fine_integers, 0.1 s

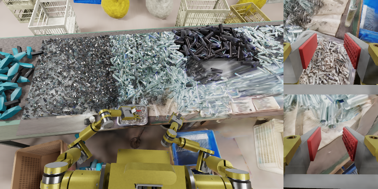R 488 -276 63, 62 -34 -71, -52 -85 -5, 35. L 473 41 108, 28 -67 -69, -92 -38 0, 43. Camera 48 33 1249, 46 0 -89, 3 -100 1
48814,-27595,6310,26528,-7818,11083,3485,47287,4074,10761,21153,-14106,9066,4294

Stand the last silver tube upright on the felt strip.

49319,-28042,5284,26522,-6999,10982,3646,47301,4074,10747,21147,-14106,9059,4370
